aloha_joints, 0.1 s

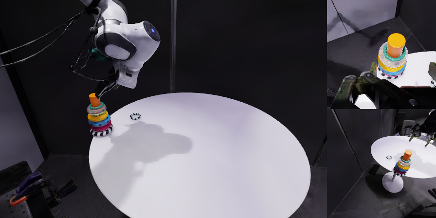R joints -9 17 13 -118 45 115 51, 522 185 218, -20 68 -71, 96 28 0, 87. Camera 205 -498 539, 59 64 -49, 72 -69 -2
[-0.165, 0.297, 0.232, -2.067, 0.781, 2.006, 0.893, 0.99]

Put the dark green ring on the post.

done
